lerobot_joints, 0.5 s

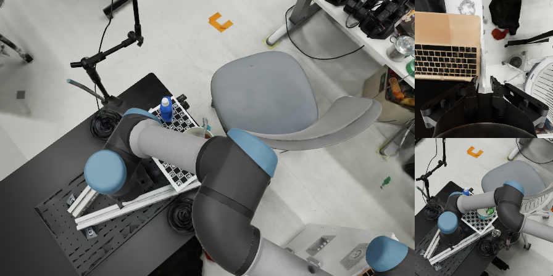R joints -246 -40 52 -102 -90 118, 456 -682 279, -1 0 -100, 5 100 0, 32. Camera 157 -263 1160, 16 21 -97, 79 -61 0
{"j1.pos": -245.6, "j2.pos": -39.9, "j3.pos": 51.9, "j4.pos": -102.0, "j5.pos": -90.2, "j6.pos": 117.6, "grip.pos": 37}

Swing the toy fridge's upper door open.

{"j1.pos": -245.5, "j2.pos": -38.9, "j3.pos": 54.2, "j4.pos": -105.2, "j5.pos": -90.3, "j6.pos": 117.6, "grip.pos": 37}
